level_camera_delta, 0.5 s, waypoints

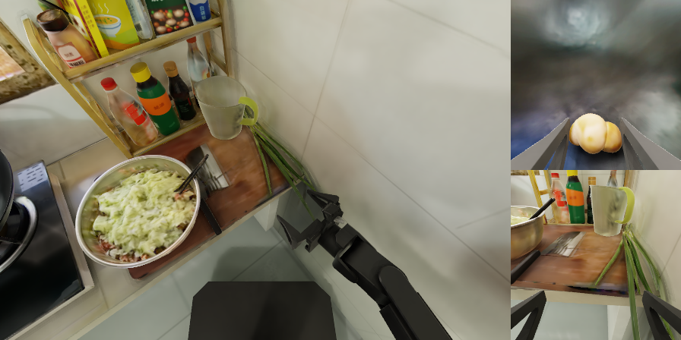R 96 511 198, -63 18 75, 77 1 64, 99. L -601 448 131, -34 71 62, 87 -1 48, 51. Base. Camera 613, 0 86 50, 100 0 0

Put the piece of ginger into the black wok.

R500500500500500500499 L495500500500499500459 B500500500
